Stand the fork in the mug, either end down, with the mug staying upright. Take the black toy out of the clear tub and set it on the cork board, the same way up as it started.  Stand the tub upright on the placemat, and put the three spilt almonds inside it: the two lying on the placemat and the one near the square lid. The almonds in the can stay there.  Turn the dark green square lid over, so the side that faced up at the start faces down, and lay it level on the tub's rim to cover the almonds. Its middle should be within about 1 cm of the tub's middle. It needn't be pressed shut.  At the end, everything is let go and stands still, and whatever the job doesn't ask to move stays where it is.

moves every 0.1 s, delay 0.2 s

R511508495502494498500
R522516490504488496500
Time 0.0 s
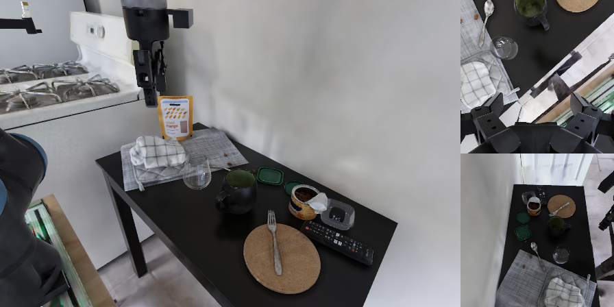C533 R466551367501600501506501400085

R539530482507477493488
R548538478509472491488
R555544475511467490481
R556545475511468490491
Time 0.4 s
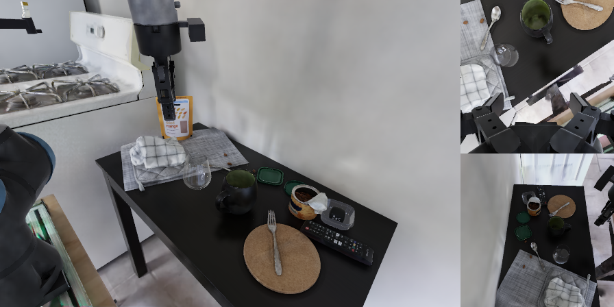C533 R480561361509599511535508406073

R556545474511467490484
R555546474511468490491
R554545474511467490483
R554546475511468490492
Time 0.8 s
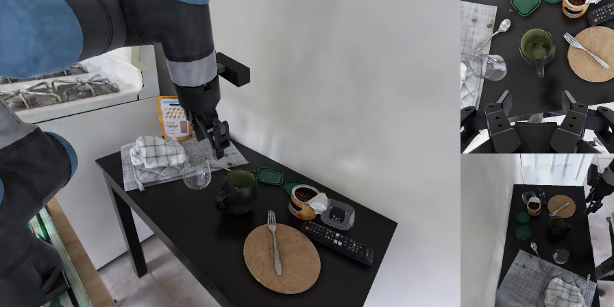C533 R499574353513595527567512427056

R554545475510467490484
R554545475511468490492
R551544476510468490484
R549545477511469490492
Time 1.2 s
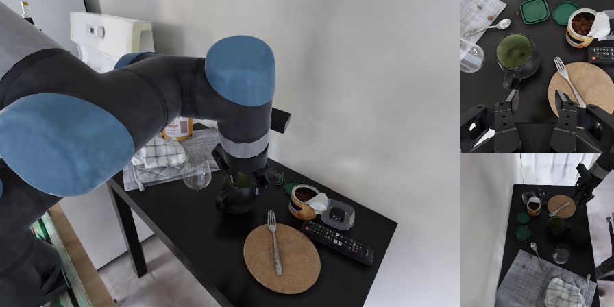C533 R519591343510589545592508462040

R535546483508477493490
R523548489506485495500
R508540495502493498500
R503532498501496499500
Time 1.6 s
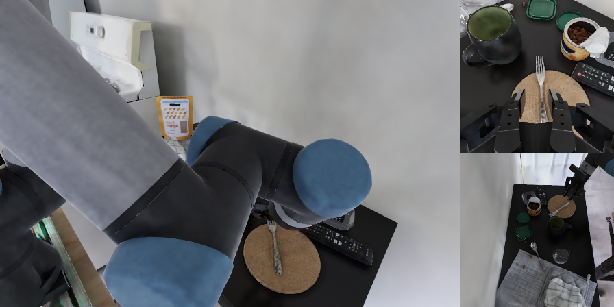C533 R534609337503582557600500494028

R499517499
R499509500
R498502500
R498502501
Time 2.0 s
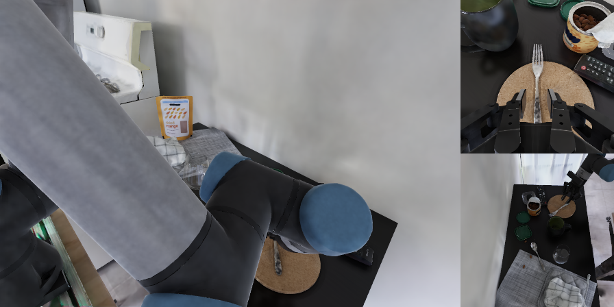C533 R535615336502582557600500497028

R498501501
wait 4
R500513502
R501524503501501500500
R501529503
R501525502
R500519500
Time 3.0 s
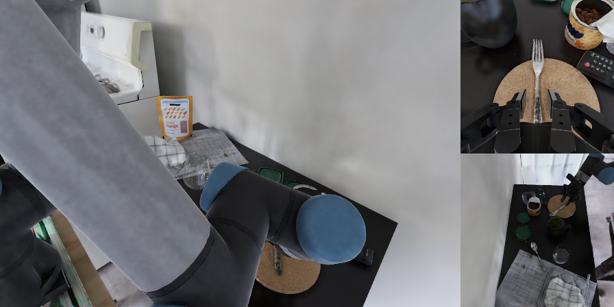C533 R535623337503582558600500496028

R500516500
R499508501500500500493
R500504501500500500493
R499500501500500500487
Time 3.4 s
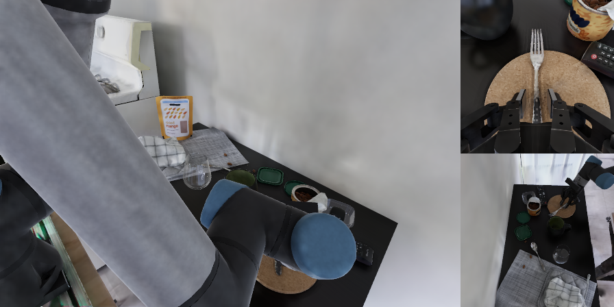C533 R535627337503582558600500496024

R500500500500500500493
R500500500500500500480
R501499500500500500485
R501499500500500500487
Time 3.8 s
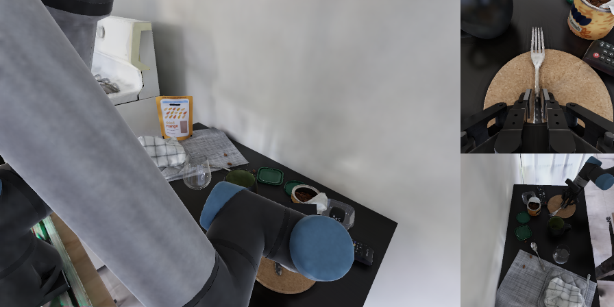C533 R534628337503582558600500495013

R500499500499500500491
R500500500499500500491
R500499500500500500491
hold
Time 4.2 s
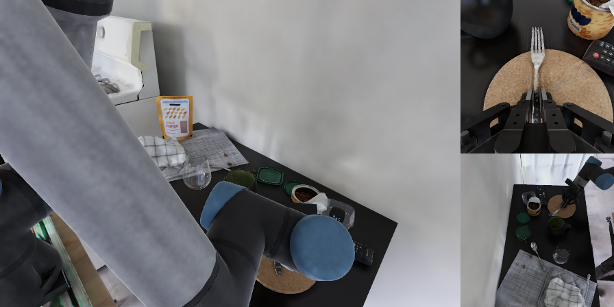C533 R535627337503582557600500495009

R500500500
hold
hold
R500487500497503502491
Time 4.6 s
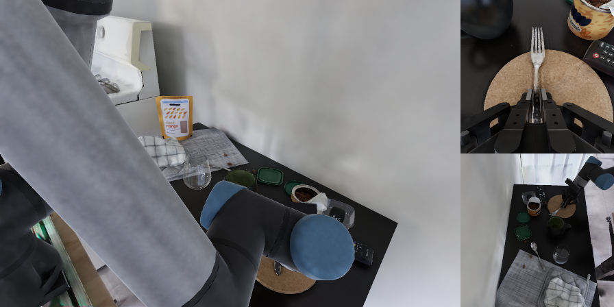C533 R535627337503582558600500495009

R500473500494506504491
R499452501490511508491
R498440502487514510491
R495441506487515511491
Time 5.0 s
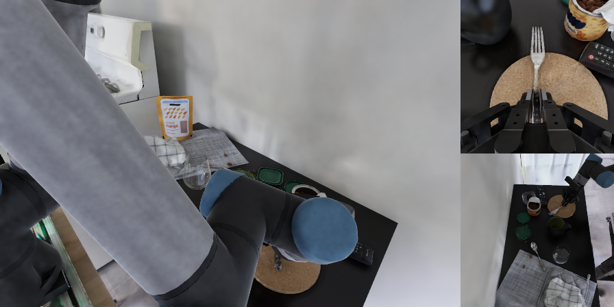C533 R534619337502585552599505489009

R492451510488513509491
R487461516486516512491
R484463519482520515491
R477465528478526519491
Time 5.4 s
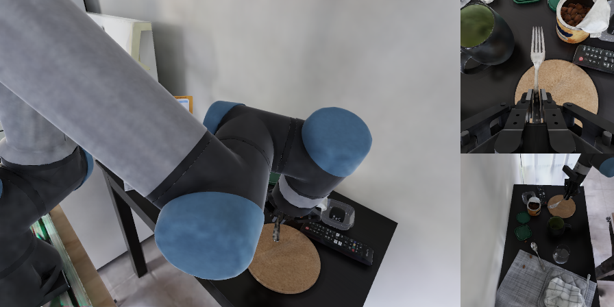C533 R531599341496594534592516465009

R471465534475528520491
R466465540474529521491
R465465541474529521491
R464467543474529521491
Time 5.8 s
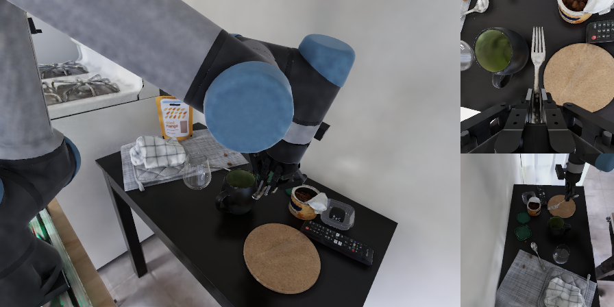C533 R522588351481598511572522434009

R464468543474529521491
R468471539476526519491
R471474535479524517491
R481490523486516512491
